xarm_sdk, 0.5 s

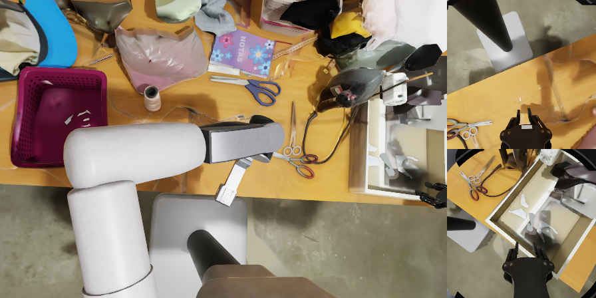R 291 -605 145, 35 24 -91, 56 -83 0, 39. L 364 14 58, 0 0 -100, 35 94 0, 21. Camera 262 210 862, 14 -21 -97, 6 -97 22
right.set_servo_cartesian([291.0, -605.0, 145.0, -179.8, -24.8, 34.1])
right.set_gripper_position(471)
left.set_servo_cartesian([363.8, 13.9, 58.4, -179.9, 0.0, 159.5])
left.set_gripper_position(250)

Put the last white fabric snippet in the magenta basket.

right.set_servo_cartesian([291.1, -605.1, 145.0, -179.9, -24.7, 34.2])
right.set_gripper_position(468)
left.set_servo_cartesian([362.5, 4.3, 52.5, -179.9, 0.1, 157.9])
left.set_gripper_position(256)
